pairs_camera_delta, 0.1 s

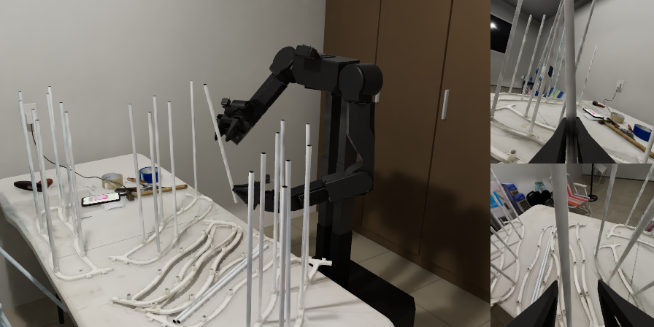R -84 -92 1841, -39 70 -60, -89 -13 44, 41. L -35 95 1928, -94 -32 -15, 8 -60 80, 10. Camera 921, 0 -94 -34

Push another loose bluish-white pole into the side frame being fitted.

R: position x=-1 y=+6 z=-8 rotation rx=+0.1 ry=-0.2 rz=-0.7 grip=+1 | L: position x=-8 y=-8 z=+3 rotation rx=-2.1 ry=+0.1 rz=+2.4 grip=-10
